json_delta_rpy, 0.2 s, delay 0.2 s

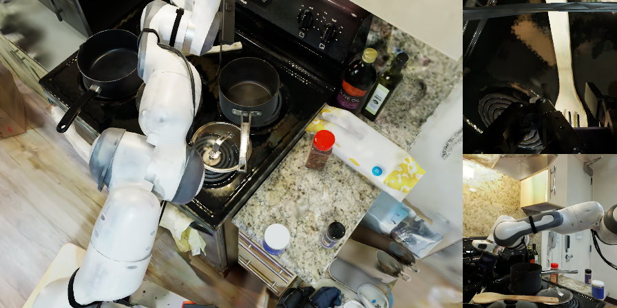R 822 202 58, 25 30 -92, -87 -35 -35, 42. Camera 77 -267 1003, 40 19 -89, 40 -92 -1

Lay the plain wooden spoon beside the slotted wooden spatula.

{"arm": {"position": {"x": -18.6, "y": -2.6, "z": 15.0}, "rotation": {"roll": -0.6, "pitch": 3.2, "yaw": -7.7}, "grip": 0.56}}
